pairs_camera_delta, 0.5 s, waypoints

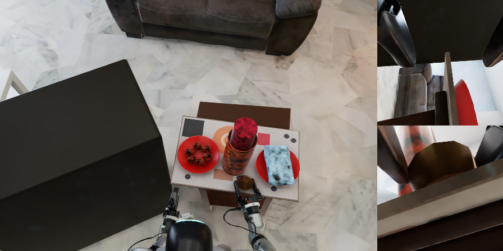R 225 227 1322, -18 -85 49, 97 -7 24, 65. L -51 279 1336, 19 -86 47, -1 -48 -88, 78. Camera 2057, -1 -48 -88

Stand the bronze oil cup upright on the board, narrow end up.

R: position x=+6 y=+0 z=+1 rotation rx=-0.4 ry=+1.0 rz=+0.7 grip=-25 | L: position x=+0 y=+0 z=+0
